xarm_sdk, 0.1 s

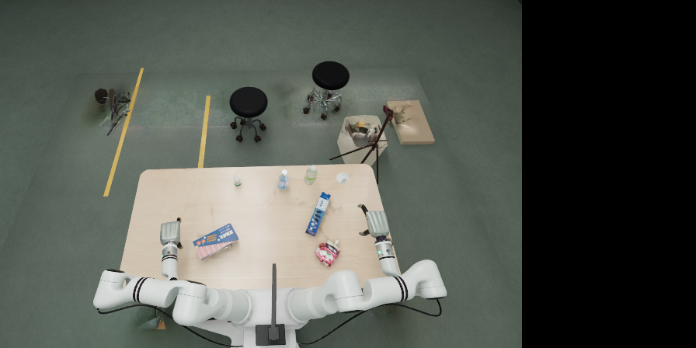R 333 -426 277, 37 52 -77, 90 1 44, 103, tips -28 72 135, -31 167 131, -37 89 85, -45 91 64, -61 91 54. L 308 385 203, 14 -14 -98, 98 15 13, 104, tips -5 71 137, 5 165 135, 16 87 86, 30 90 69, 48 90 62. Camera -90 31 1440, 50 -2 -87, -2 -100 0
right.set_servo_cartesian([333.5, -426.4, 277.0, 150.5, -27.4, 105.5])
right.set_gripper_position(850)
right.move_thumb(-28.3, 72.3, 135.0)
right.move_index(-31.0, 166.6, 130.7)
right.move_middle(-36.8, 89.4, 84.8)
right.move_ring(-45.4, 91.5, 64.0)
right.move_little(-61.3, 91.0, 54.2)
left.set_servo_cartesian([308.2, 385.2, 203.4, 172.7, 8.9, 97.3])
left.set_gripper_position(850)
left.move_thumb(-5.2, 70.6, 136.7)
left.move_index(4.7, 165.2, 134.6)
left.move_middle(16.0, 87.3, 86.0)
left.move_ring(30.0, 89.8, 68.8)
left.move_little(47.5, 89.5, 62.1)

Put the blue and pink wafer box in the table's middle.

left.set_servo_cartesian([313.2, 350.1, 189.1, 179.8, 6.6, 102.2])
